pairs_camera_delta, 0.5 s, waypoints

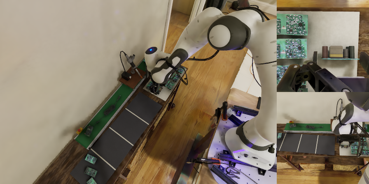R 142 -15 1136, 21 62 76, -57 71 -42, 76. Camera 993, 0 -51 -86

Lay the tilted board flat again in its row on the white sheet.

position x=+0 y=+0 z=+0 rotation rx=+0.3 ry=-0.2 rz=+0.6 grip=-40
